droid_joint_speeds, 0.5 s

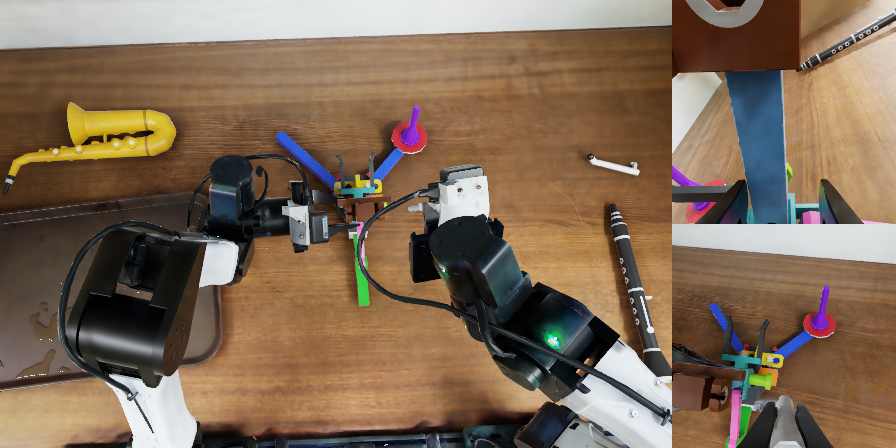R joints 42 58 49 -28 27 22, 284 -94 257, 84 14 -53, 15 -99 -2, 10. L joints -14 114 45 48 70 49, 340 1 125, 8 -99 -12, -89 -1 -46, 34. Camera 27 35 890, 36 -1 -93, -4 -100 0

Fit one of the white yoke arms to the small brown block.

[0.15, 0.20, 0.03, 0.10, 0.17, 0.11, 1.00, -0.02, 0.01, 0.00, 0.03, -0.02, -0.02, 0.63]
